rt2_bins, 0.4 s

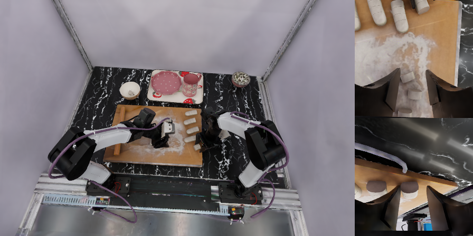R 205 -121 34, -10 12 -99, -90 -44 4, 44. L 210 45 74, 5 -81 -59, -100 -8 3, 45. Camera -162 1 934, 51 0 -86, 4 -100 2

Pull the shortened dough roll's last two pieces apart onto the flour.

0 128 128 128 128 127 128 125 108 86 130 128 126 152 124
